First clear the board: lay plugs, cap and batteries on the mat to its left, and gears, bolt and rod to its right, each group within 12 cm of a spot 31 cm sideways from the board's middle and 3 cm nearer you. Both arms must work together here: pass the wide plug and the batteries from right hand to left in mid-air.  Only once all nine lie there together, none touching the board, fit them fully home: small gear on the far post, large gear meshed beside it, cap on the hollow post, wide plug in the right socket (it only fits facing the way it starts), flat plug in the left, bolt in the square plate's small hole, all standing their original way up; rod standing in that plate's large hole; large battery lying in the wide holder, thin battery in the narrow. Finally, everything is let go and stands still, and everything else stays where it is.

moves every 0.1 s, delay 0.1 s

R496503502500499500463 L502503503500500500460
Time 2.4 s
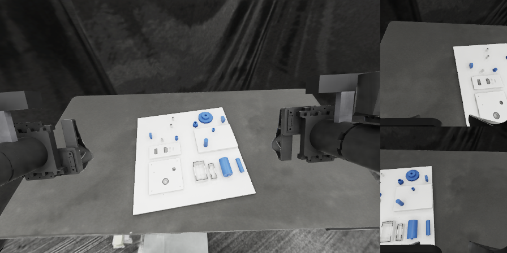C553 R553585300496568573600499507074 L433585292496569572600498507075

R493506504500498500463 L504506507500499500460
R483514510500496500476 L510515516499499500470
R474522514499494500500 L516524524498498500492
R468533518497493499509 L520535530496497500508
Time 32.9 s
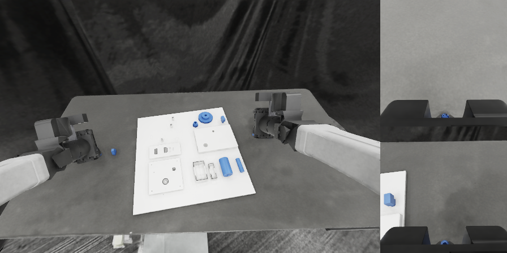C553 R557629341500569573600498501009 L413634320485574566597499523010

R508514492497502500491 L497502501503501502490
R508512492497502500491 L497501501503501502490
R508511492497502500491 L497501500503501502490
R508511491497502500491 L498501500503501502490
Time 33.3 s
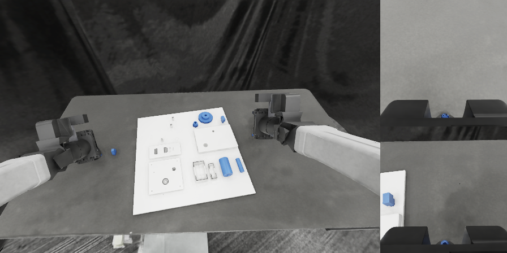C553 R557629341500568573600498501009 L413634321485573566597499523010

R508512491497502500491 L498501500503501502490
R507510492497501500491 L498500500502501502490
R504505496 L498500498
R501501499 L499500497
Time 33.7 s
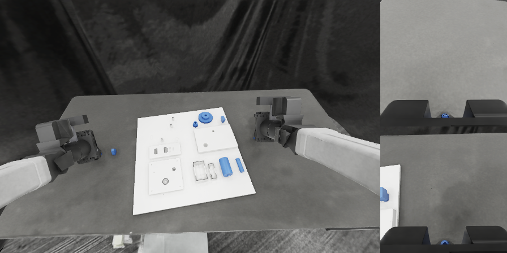C553 R559632339501570571600498500009 L412634321484571569597499523010

L499500497
L500500497
L500500497
L500500497
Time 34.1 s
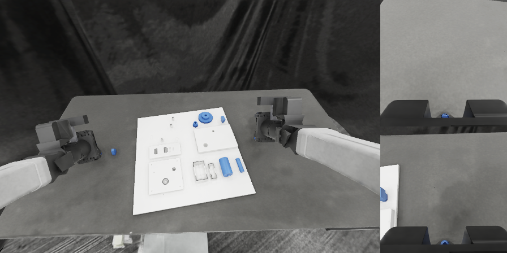C553 R559632339501570571600498500009 L412634322484571569598500522010

R500497499499500500540 L500497497499500500527
R500494499499500500540 L500492497499500500527
R499483499499500500539 L500481497499500500525
R499472499499500500517 L501468500
R492460502500498500500 L502452504
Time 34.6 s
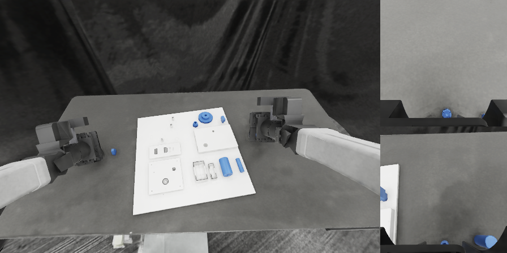C553 R559632338501571570600498500055 L412635318485574565597500522038

R486449507502497500500 L500438509504500500500
R473450511504495500500 L500436513506500501500
R463455512505493500500 L500441511506500501500
R464464507504493500500 L501458506504500500500
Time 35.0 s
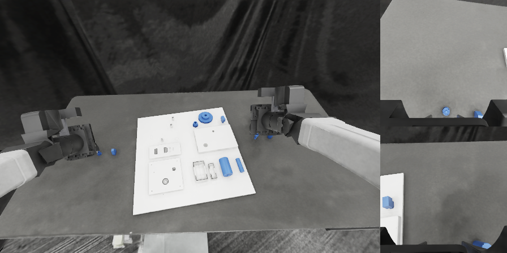C553 R555624343499570572600498503053 L412622320484573567597500522038

R461475508504492501500 L502473503
R462483510503493501500 L502480503
R458487514504492501500 L501480505503500500500
R466490512503494501500 L501478508505500500500
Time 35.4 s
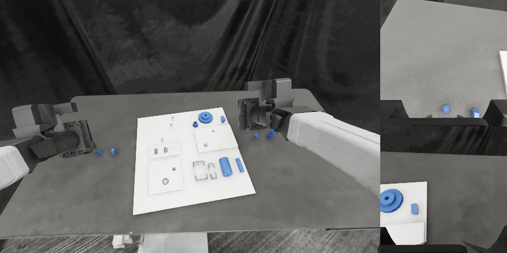C553 R544619346493567574599498511053 L412621318485575565597500522038

R464497512503494501500 L500477510506500501500
R463498516504494501500 L500476510506500501500
R457496522506492501500 L500477510506500501500
R462491521506494501500 L500481508505500501500
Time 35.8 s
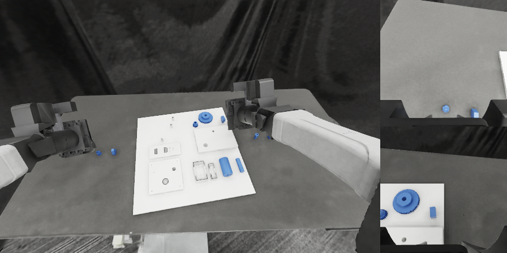C553 R532624348487568573598498519053 L412617320484572567597500522038

R464488520507494502500 L501490505
R468486519507495502500
R470487520507495502500 L501504500
R470489518507495502500 L500504499
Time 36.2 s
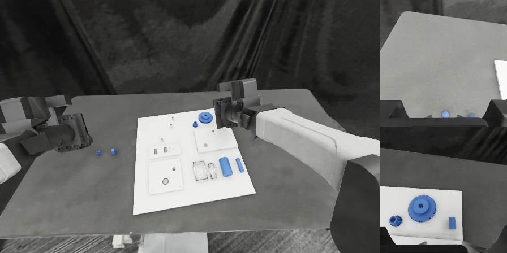C553 R524624351483565574597498524053 L411614321484571569597500522038

R475489514506496501500 L500504499
R478489512506496501500 L500504499
R480487512506496501500 L501504499
R481486513506496501500 L501504499
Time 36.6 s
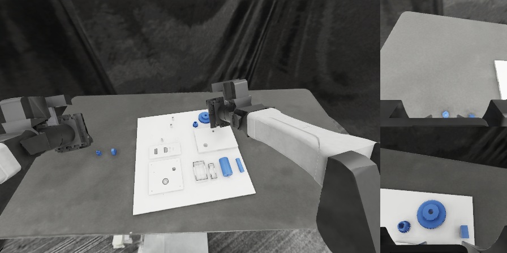C553 R521625352481565574596498526053 L411614321484571569597500522038

R481486513505497501500 L500504499
R481487512505497501500 L500504499
R481488511505496501500 L500504499
R482489509504496501500 L501504499
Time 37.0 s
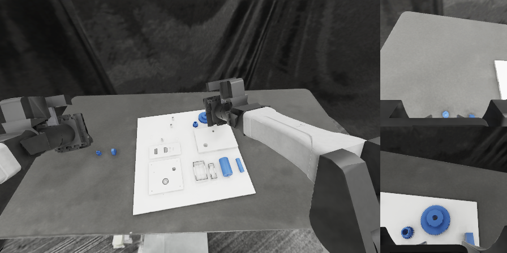C553 R518625354480563575596498528053 L411614321484571569597500522038

R485489508504497501500 L501504499
R487488508504497501500 L500504499
R488487506504498501500 L500504499
R489487507504498501500 L500504499
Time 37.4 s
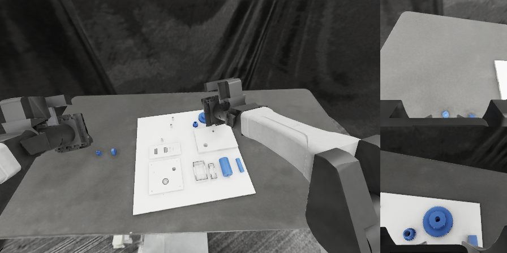C553 R517625355479563575596498528053 L411614321484571569597500522038

R489487507504498501500 L501504500
R489487507504498501500 L500504499
R490489505504498501500 L500503499
R493494503 L500503499
R498498501 L501503499
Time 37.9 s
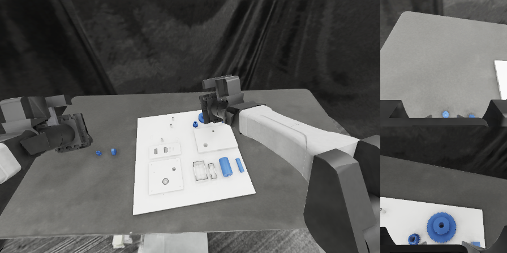C553 R514622356477560576596498530053 L411614321484571569597500523038

L500503499
L500503499
L500503499
L501503500
R501501501 L500503500
R500502503
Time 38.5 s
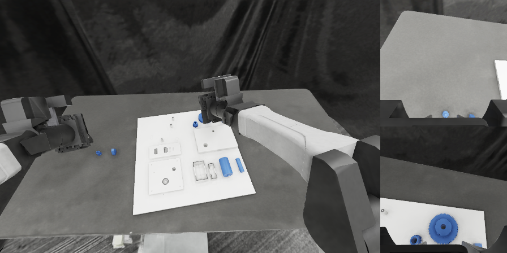C553 R514622356477560577595498530053 L411615321484571568597500523038

R498504507
R496506511
R494509514
R494512514
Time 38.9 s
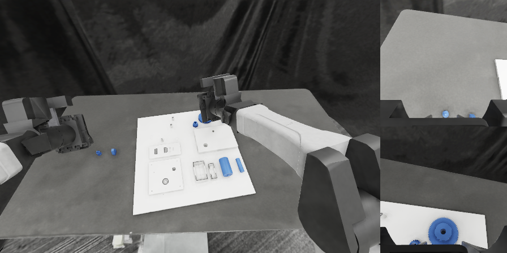C553 R512623361477559578595498530053 L411615321484571568597500523038

R496510509
R497512506
R497512504
R497512504
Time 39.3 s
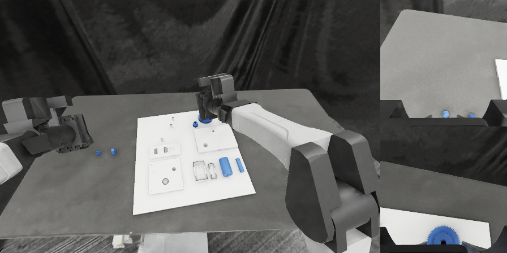C553 R511625364477558578595498530053 L411615321484571568597500523038

R498514502
R498514500
R498513500
R498511500
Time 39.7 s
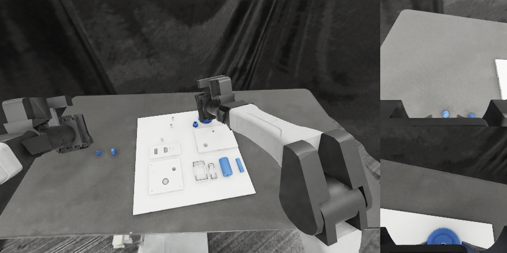C553 R511629364477560577595498530053 L411615321484571568597500523038

R498509501
R498505501
R498504501
R498503500
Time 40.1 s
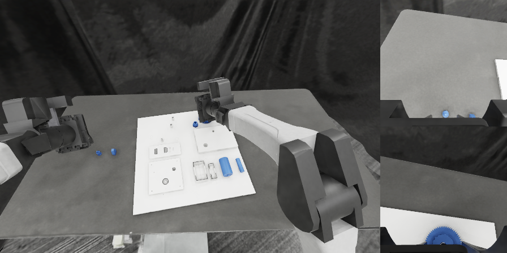C553 R511631365477560577595498530053 L411615321484571568597500523038

R498503500
R498504500
R498504500
R498503500
hold
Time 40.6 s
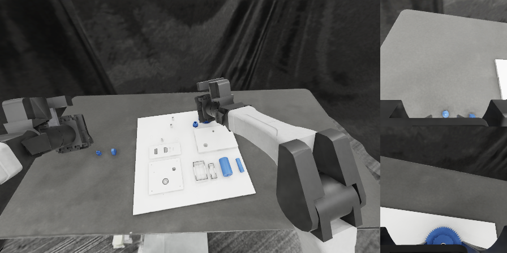C553 R511632365477560576595498530053 L411615321484571568597500523038

R498499500
hold
hold
hold
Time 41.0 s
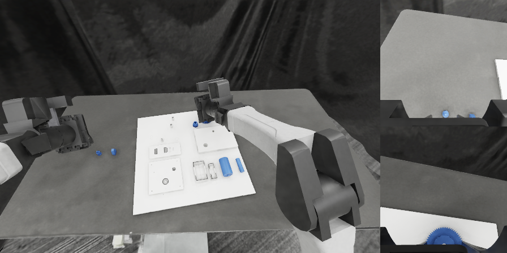C553 R510631365477560577595498530053 L411615321484571568597500523038

hold
hold
R501500500500500499460
R501500500500500500460
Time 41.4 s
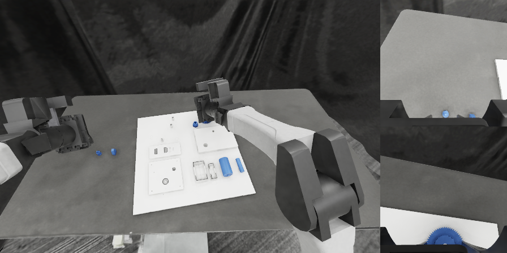C553 R510631365477560577595498530035 L411615321484571568597500523038

R501500499500500500461
R501501499499500500471
R502502499499500499471
R502501499499500499471
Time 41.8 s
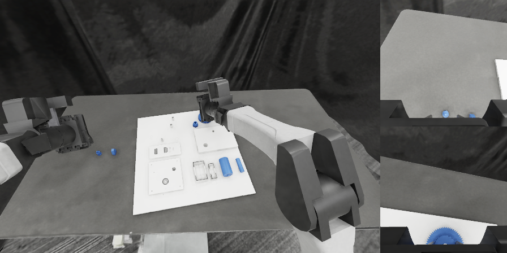C553 R510631365477560577595498530030 L411615321484571568597500523038

R502502499
R501501499
hold
R501501499
R501501499
R501502498
R501502498
R501502498
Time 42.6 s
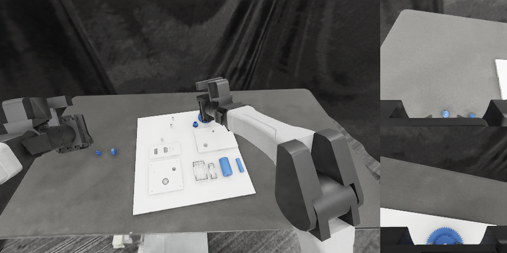C553 R510631365477560577595498530030 L411615321484571568597500523038

R501501499
hold
hold
hold
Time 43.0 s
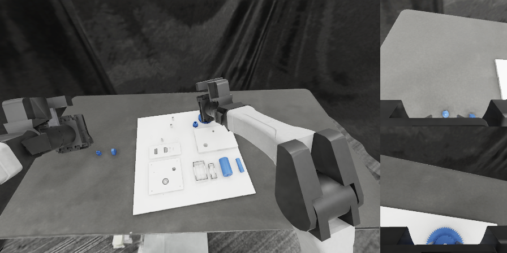C553 R510631365477560576595498531030 L411615321484571568597500523038

R500498500
R500495500
R500485500
R500476500
R502462499
R504450497501501501490
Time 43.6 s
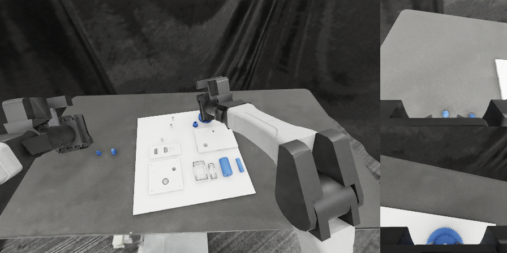C553 R510629365477562575595498531030 L411615321484571568597500523038

R513443488502503501490
R521436481502504501490
R529439473503506501490
R536445470504508502490
